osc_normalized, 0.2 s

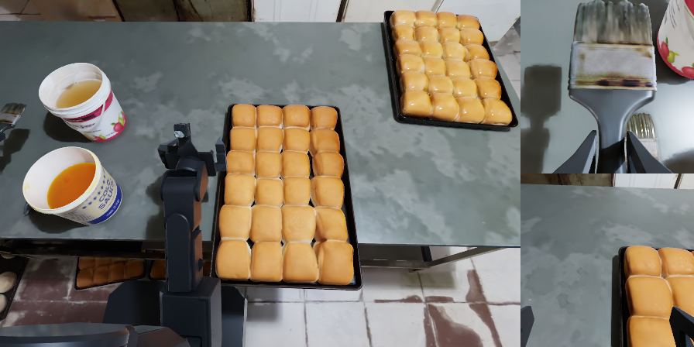R 442 -225 203, 93 1 -36, 2 -100 2, 99. L 486 347 152, 65 -6 -76, -9 -100 1, 21. Camera 78 -391 754, 45 2 -89, 3 -100 -1

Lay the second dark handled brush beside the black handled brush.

[0.000, 0.000, 0.000, 0.000, 0.000, 0.000, -0.98, -0.082, 0.056, -0.120, 0.003, 0.020, 0.017, 1.00]
